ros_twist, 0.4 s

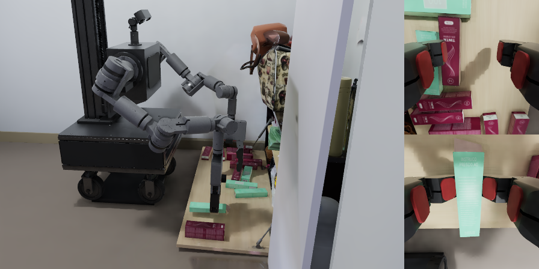R 426 -292 47, -3 0 -100, -1 -100 0, 20. L 474 124 75, -4 -10 -99, -99 11 3, 106. Camera 516 -1777 973, -10 93 -34, 99 10 0

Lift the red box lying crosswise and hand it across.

right_twist: {linear: {x: 0.000, y: 0.001, z: 0.000}, angular: {x: 0.00, y: 0.00, z: 0.00}}
right_gripper: {position: 0.010}
left_twist: {linear: {x: -0.001, y: -0.003, z: -0.002}, angular: {x: -0.02, y: 0.01, z: -0.02}}
left_gripper: {position: 0.106}
